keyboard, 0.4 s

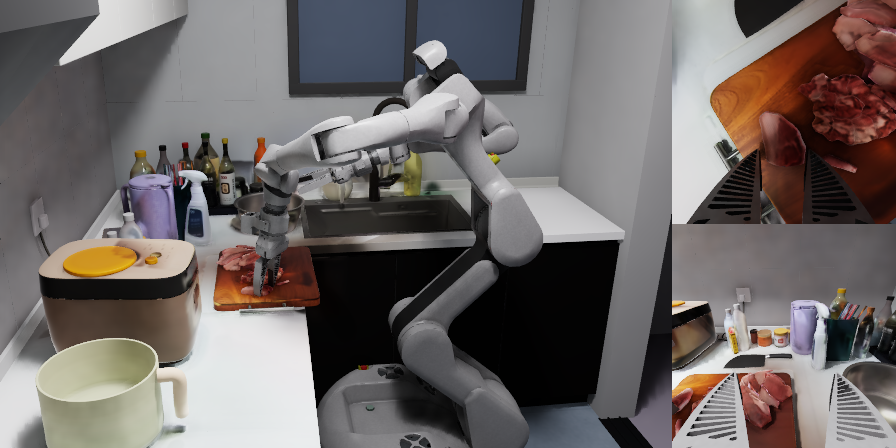R -116 611 2038, -93 35 -10, -10 2 99, 119. L -202 807 1697, -16 98 8, 47 0 88, 59. Base. Camera 855, 0 34 94, 100 0 0

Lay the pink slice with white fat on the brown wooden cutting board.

L> d13 r59 s5 z31
